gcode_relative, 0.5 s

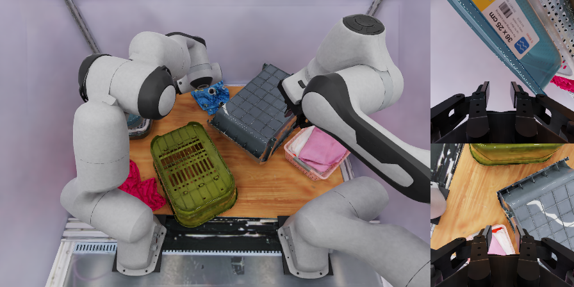R 262 -210 378, 10 9 -99, 91 39 13, 34. L 506 326 218, -18 96 -20, -67 -27 -70, 31. Camera -161 10 953, 50 2 -86, 1 -100 -1

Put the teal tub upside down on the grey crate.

T1 G91 G1 X-1.4 Y-53.5 Z15.1 A0.8 B-0.2 C-8.3 S33.8
T2 G91 G1 X17.6 Y-6.6 Z-13.6 A5.5 B-7.7 C0.4 S30.9
